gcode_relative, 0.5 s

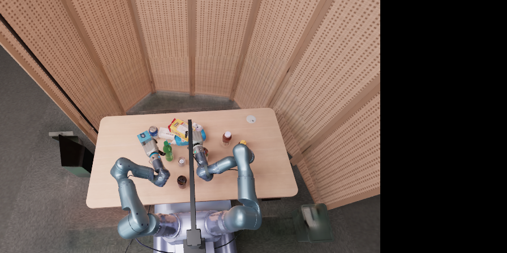R 463 8 287, 6 57 -82, 96 20 21, 56, tips -30 87 119, -46 136 134, -46 75 91, -54 66 71, -70 68 55. L 463 181 213, 33 -47 -82, 83 56 2, 85, tips -2 75 134, 10 149 140, 18 75 88, 38 79 89, 57 85 84. Camera -104 -6 1432, 51 -1 -86, -4 -100 -2

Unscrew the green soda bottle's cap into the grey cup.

T1 G91 G1 X16.5 Y111.4 Z1.6 A-23.4 B1.9 C10.1 S55.2
T2 G91 G1 X-18.8 Y6.9 Z-44.5 A-21.4 B-13.2 C7.4 S92.0
